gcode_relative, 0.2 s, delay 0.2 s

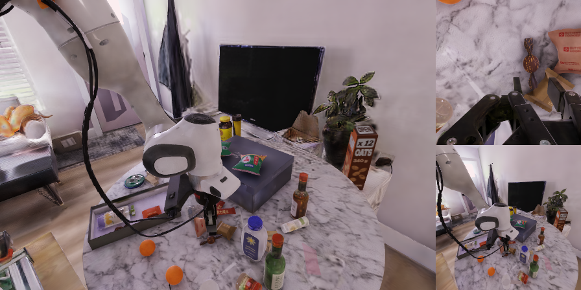R 458 -106 79, 1 0 -100, 72 69 0, 36. Camera 150 -427 588, 66 59 -47, 64 -76 -6

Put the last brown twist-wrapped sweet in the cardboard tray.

G91 G1 X-0.2 Y0.4 Z0.1 A0.0 B0.0 C0.0 S36.3
